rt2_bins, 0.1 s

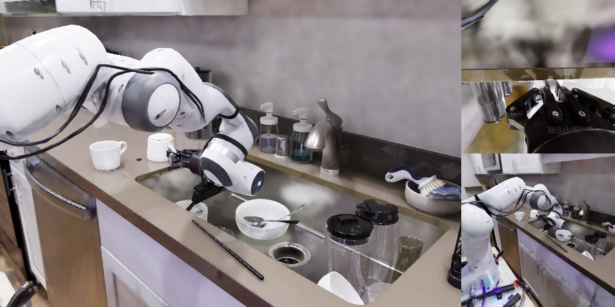R 656 430 27, -10 99 0, -99 -10 0, 17. Camera 17 -544 436, 63 70 -34, 74 -67 0

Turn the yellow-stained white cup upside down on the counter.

0 128 127 128 128 128 128 111
